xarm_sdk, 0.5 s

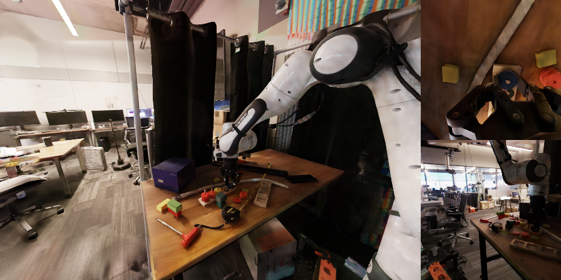R 569 -70 28, -1 0 -100, -100 5 1, 36. Camera 135 471 457, 71 -66 -24, -69 -72 -3
arm.set_servo_cartesian([568.8, -70.1, 28.0, 179.5, 0.1, -92.7])
arm.set_gripper_position(368)

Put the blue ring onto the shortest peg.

arm.set_servo_cartesian([570.4, -70.8, 27.2, 179.9, 0.0, -92.7])
arm.set_gripper_position(51)
